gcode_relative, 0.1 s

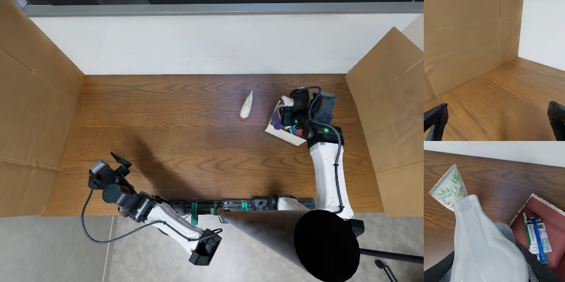R 369 -263 275, 71 11 -69, 15 -99 1, 42. L 167 447 237, 71 70 -9, 70 -71 0, 92. Camera 21 39 903, 33 -1 -95, -1 -100 0

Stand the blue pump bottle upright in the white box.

T1 G91 G1 X14.2 Y-16.6 Z-3.0 A0.0 B0.4 C0.2 S24.4
